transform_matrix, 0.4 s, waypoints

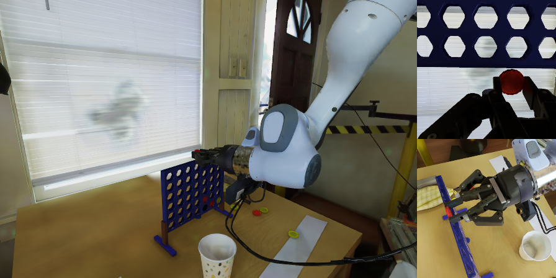R 673 77 268, 94 -32 -14, 32 95 -2, 31. Camera 363 636 479, 43 -87 -25, -89 -45 1
matrix: -0.135 0.319 0.938 0.673 0.022 0.948 -0.319 0.077 -0.991 -0.022 -0.135 0.268; gripper: 0.031

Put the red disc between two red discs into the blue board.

matrix: -0.115 0.310 0.944 0.674 0.035 0.951 -0.308 0.079 -0.993 -0.002 -0.120 0.270; gripper: 0.000
